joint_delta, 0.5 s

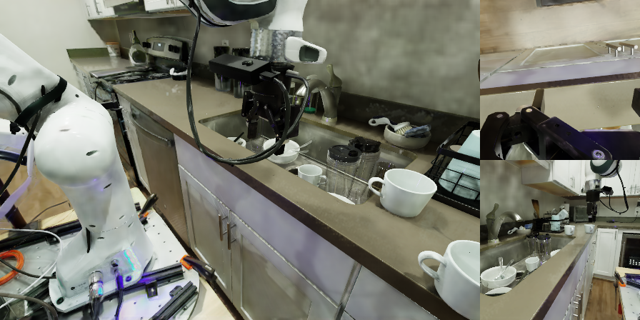R joints -12 -36 -17 -148 -11 110 -14, 300 -181 128, -5 1 -100, 11 99 0, 88. Camera -21 -494 349, 55 67 -50, 77 -63 0

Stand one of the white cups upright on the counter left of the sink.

R507589485573506526483488
